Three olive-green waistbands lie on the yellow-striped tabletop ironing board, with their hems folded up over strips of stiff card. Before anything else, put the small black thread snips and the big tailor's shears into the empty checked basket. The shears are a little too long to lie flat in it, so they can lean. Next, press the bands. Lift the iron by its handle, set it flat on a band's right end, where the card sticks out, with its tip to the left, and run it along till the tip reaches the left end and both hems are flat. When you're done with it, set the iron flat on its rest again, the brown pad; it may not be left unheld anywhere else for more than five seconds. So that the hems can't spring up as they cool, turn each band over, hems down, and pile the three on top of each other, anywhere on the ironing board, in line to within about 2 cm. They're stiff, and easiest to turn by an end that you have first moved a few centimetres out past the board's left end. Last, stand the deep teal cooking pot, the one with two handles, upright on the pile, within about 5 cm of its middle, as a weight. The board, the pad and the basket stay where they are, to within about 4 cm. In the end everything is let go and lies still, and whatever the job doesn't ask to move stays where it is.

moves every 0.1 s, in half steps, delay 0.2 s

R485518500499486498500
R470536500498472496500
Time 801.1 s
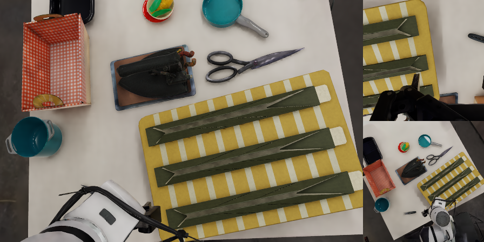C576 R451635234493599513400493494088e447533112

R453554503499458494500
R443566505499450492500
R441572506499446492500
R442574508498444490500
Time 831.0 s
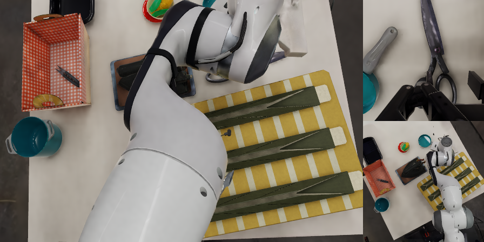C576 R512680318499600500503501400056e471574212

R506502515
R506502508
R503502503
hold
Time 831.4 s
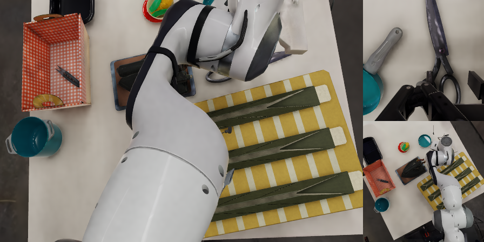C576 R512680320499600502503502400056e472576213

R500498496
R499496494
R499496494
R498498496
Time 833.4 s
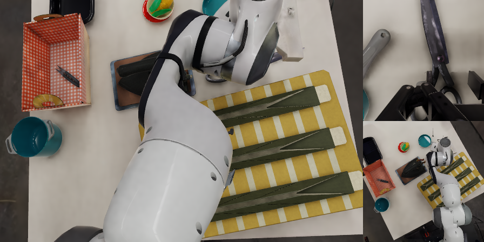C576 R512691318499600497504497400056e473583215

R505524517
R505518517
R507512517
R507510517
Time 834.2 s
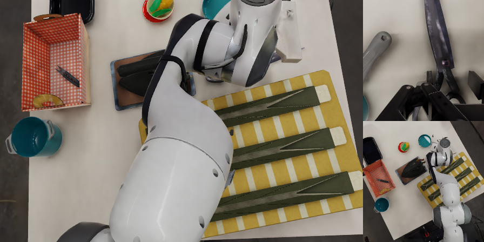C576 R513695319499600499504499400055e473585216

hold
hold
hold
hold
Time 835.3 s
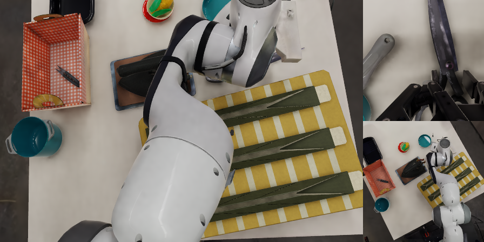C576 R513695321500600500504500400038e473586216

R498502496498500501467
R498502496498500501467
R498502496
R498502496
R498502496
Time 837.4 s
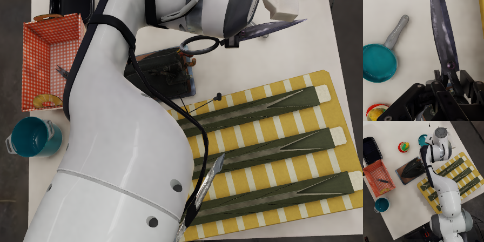C576 R502651322501600497494497400034e466568210

R421476478499528492490
R435474480499522492490
R431472482500524491490
R428472481500526491490
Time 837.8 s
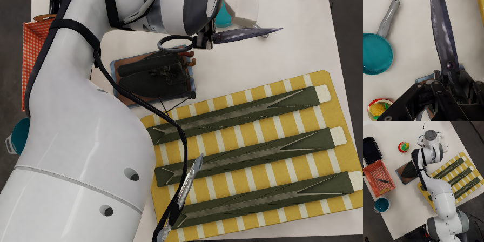C576 R489651322503600494482495402034e461565210

R419474478499528492490
R434474478499522492490
R432472479499524492490
R430472480500526491490
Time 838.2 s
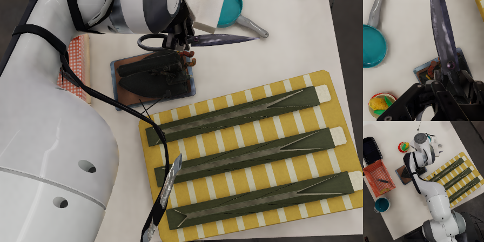C576 R477651322505600492471494405034e455564210

R422472481500528491490
R437474481500522491490
R434474483499524492490
R431474482499526492490
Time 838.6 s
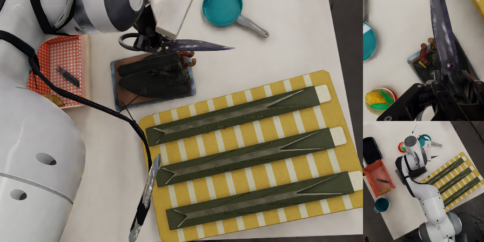C576 R465651321507599489459493409034e450563210

R424474485500528491490
R437472490500522491490
R434472494500524491490
R431472497500526491490
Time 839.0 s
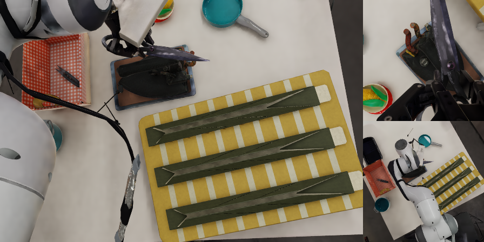C576 R453651319508599486448492415034e445563210

R424474500502528490490
R437478505503522492490
R432484510502522490490
R430486509502526490490
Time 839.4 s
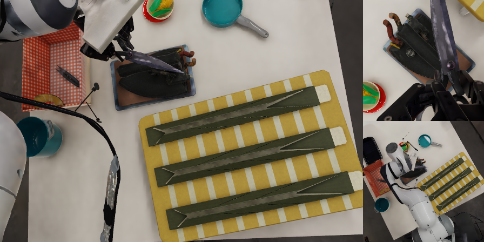C576 R441650317510598483438492422034e440564211

R420488511502528490490
R434488513503522492490
R429488513503522492490
R426488515503524492490
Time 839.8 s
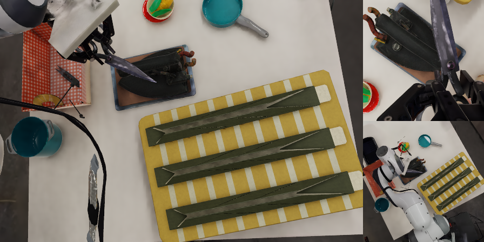C576 R429650316512597480429494430034e435566212

R417488514502528490490
R428488516503524492490
R422492516504524494490
R418494518504524494490
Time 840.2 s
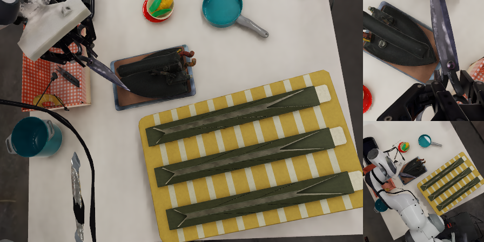C576 R418651315514596477421497439034e431572214

R411494517504526494490
R428492520505520496490
R444494522507514497490
R439494520513516499490
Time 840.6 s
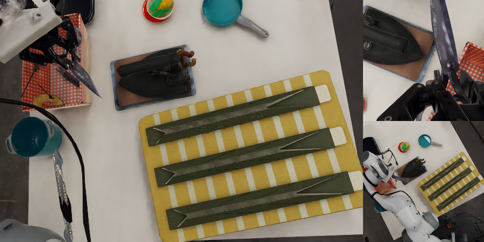C576 R407651314516595473414500448034e426582217

R453490516513512499490
R464486513512508502490
R477482512507504501490
R488480512506502504490e498510501
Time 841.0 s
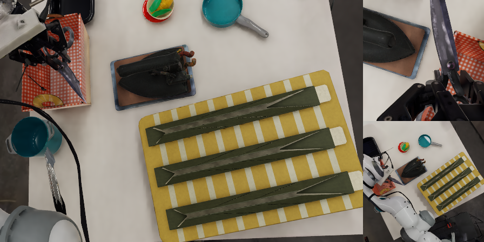C576 R400653315516595475411503454034e423593219

R492480512506502504490
R492482512505502502490
R492484508
R493490505
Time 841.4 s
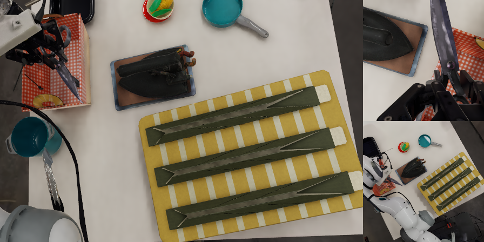C576 R399653315515596476411503456034e422594219

R494496502
hold
hold
hold
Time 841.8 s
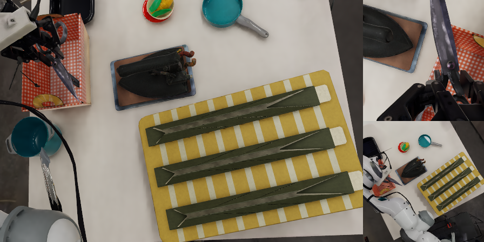C576 R398651316515596478410504456034e422595219

hold
hold
hold
hold
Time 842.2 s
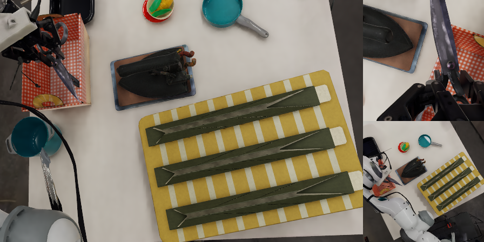C576 R398651316515596478410504456034e422595219

R498498501500488504490
R495498504501476508490
R490496507501462513490
R487498510503452516490e503392471
R485500511503446518490e505374465
R488506514505440517490e504344459
R487506514508434514490e497310449
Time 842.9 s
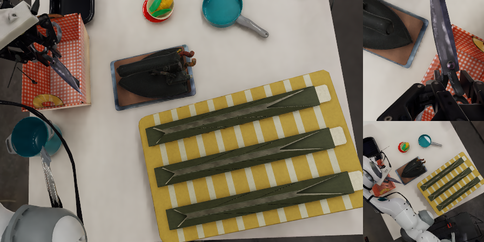C576 R396650317513597479417499444034e423599220

R484504513510426513490e485286439
R484500513510420513490e469268433
R487498514510416513490e454256424
R492494517512414512490e441252419
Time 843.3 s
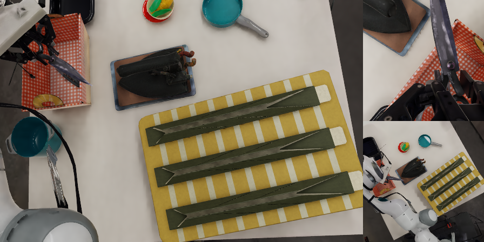C576 R394650318508598482429493430034e430603222

R493488518514412513490e430252413
R494480520516410513490e422258410
R492472521519408514490e414266407
R492468521522408515490e411278406
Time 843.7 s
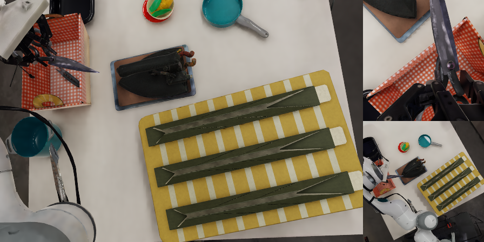C576 R392652318507598484448490415034e436598223

R492466521522408515490e414292407
R494464522523408514490e419306409
R496464521526408515490e429320411
R497462523528408514490e441334414
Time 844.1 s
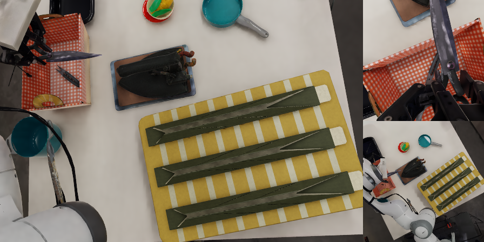C576 R389652320505599487474489404034e434588221

R497462523530408513490e456346419
R498460525532410514490e474354424
R500460526536416513490e493362429
R499460527538428512490e510366432
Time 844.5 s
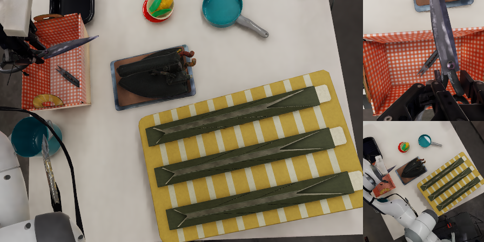C576 R387652321503599488508488401034e428581218

R493460525540434513490e522364434
R491460524541438515490e528362433
R488458523542440517490e532358432
R485458522544436516490e535356430
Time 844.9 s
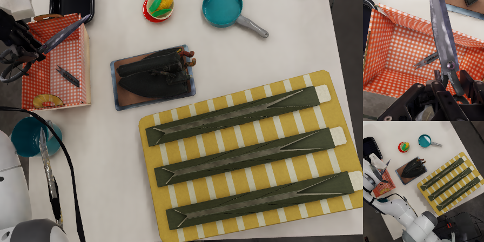C576 R386652323503600491542491410034e425580216

R483458521547434517490e540352431
R480460520547436517490e543350429
R479462518549434518490e547348427
R479464518551432517490e549346427
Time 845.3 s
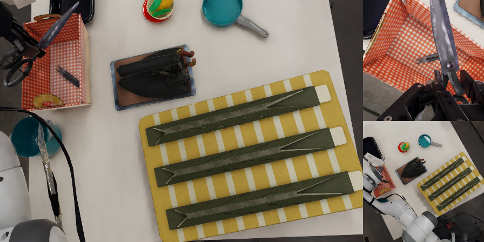C576 R385651325502600494564494424034e425580216

R479466516551434517490e553342427
R478466514554432518490e558340427
R478468514554434520490e563338425
R475468513556432519490e566336426
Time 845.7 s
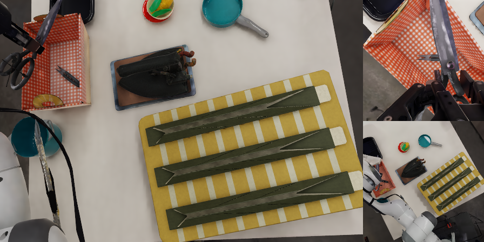C576 R383652327501600497583497444034e425580216

R477470512557434521490e570336426
R476472510559434520490e575334426
R476474510561434519490e582334427
R475474508563434521490e589332429
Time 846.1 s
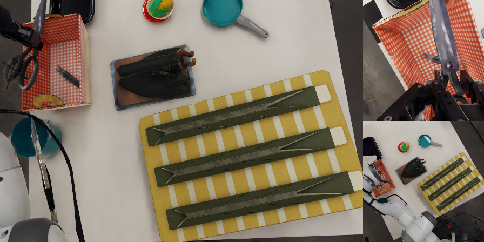C576 R381653329500600500595500469034e424581216

R475474507563436521490e596332430
R477472503562448521490e601332432
R481470502564450522490e609332435
R479472502566444522490e619334438
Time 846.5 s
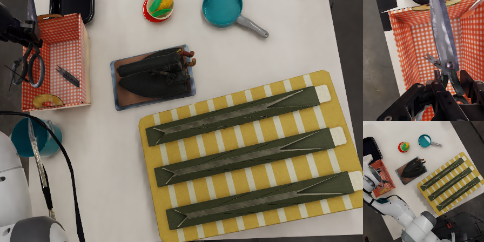C576 R379655330498600503600502495034e424582217

R483476492562450521490e627336441
R488480483555460522490e627336441
R492482482553464523490e630338442
R493486475552466523490e630338442
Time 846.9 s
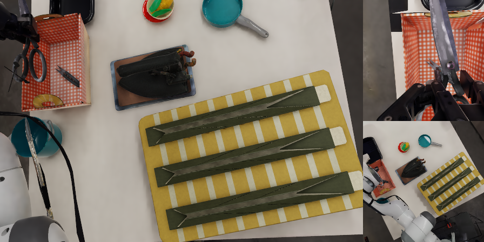C576 R377653334497600508600502507034e424582217

R495496469549468522490e630340444
R496510465546468521490e628346444
R497524462544468520490e629352446
R498534460543468518490e627354447
